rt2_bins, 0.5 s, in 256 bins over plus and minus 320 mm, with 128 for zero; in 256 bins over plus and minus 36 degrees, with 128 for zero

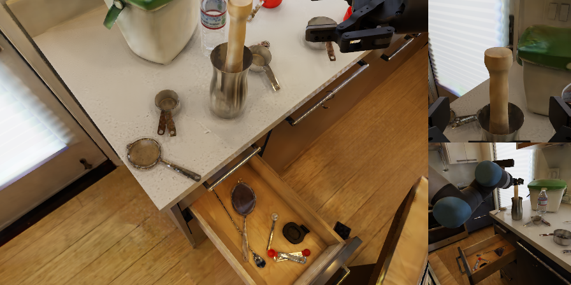R 669 -73 279, 77 58 -27, 60 -80 0, 85. Camera 488 268 552, 35 -29 -89, -64 -77 0

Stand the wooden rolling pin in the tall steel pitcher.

1 128 128 128 128 128 128 1
